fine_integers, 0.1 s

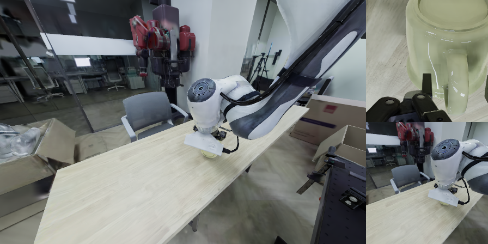R 558 21 111, 23 -51 -83, 91 42 -1, 50. Camera 292 397 459, 68 -53 -50, -62 -79 -1
55753,2115,11080,14030,21947,-4402,4987

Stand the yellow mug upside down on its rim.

55740,2102,11166,14027,21937,-4418,1039
